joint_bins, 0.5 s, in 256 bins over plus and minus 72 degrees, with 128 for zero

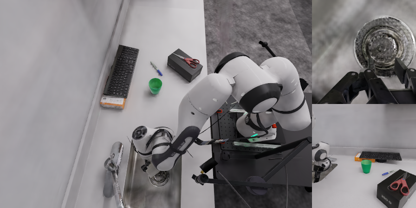R joints 5 40 16 -109 15 140 56, 529 265 37, -24 29 -93, 78 63 0, 34. Camera 529 369 1030, 3 -45 -89, -100 -7 0

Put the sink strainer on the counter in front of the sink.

129 128 127 129 128 127 128 106
